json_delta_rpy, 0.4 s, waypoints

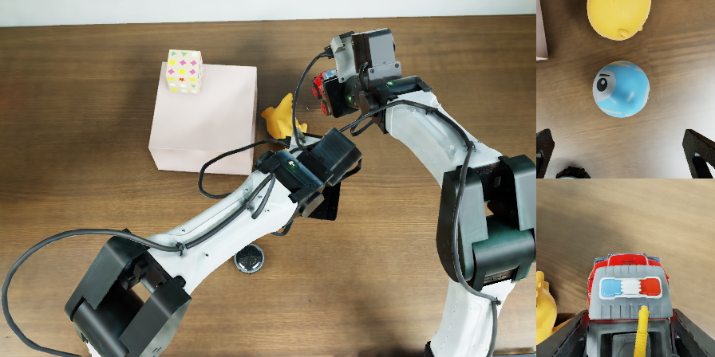R 521 -126 98, 58 21 -79, 33 -94 -1, 51. L 307 -33 104, 33 -7 -94, -19 -98 0, 89. Camera 21 36 895, 37 -3 -93, -4 -100 1

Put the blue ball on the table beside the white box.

{"right": {"position": {"x": 2.6, "y": 0.6, "z": 20.4}, "rotation": {"roll": 0.5, "pitch": -2.2, "yaw": 0.6}, "grip": 0.25}, "left": {"position": {"x": 0.0, "y": 0.7, "z": -5.2}, "rotation": {"roll": 0.6, "pitch": 0.3, "yaw": 0.7}, "grip": 0.96}}
